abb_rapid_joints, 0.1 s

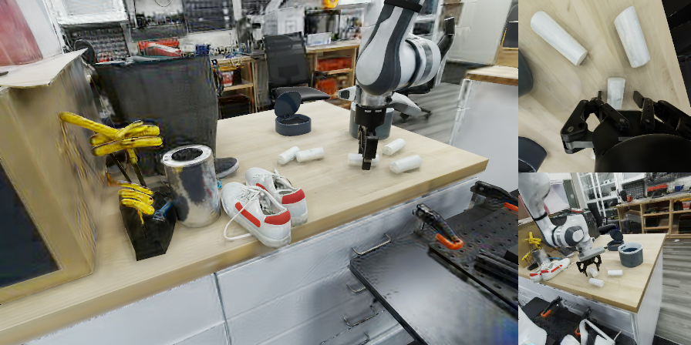R joints 4 18 0 -147 1 165 -54, 444 31 13, 0 0 -100, -83 56 0, 74. Camera -93 570 383, 82 -33 -48, -41 -91 -7
MoveAbsJ [3.7,18.2,0.3,-146.8,1.4,165.1,-54.1], vmax, fine, tool0;
g_MoveTo 73.5;

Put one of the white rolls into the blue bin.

MoveAbsJ [3.0,18.6,0.9,-146.0,2.4,164.9,-54.3], vmax, fine, tool0;
g_MoveTo 33.1;
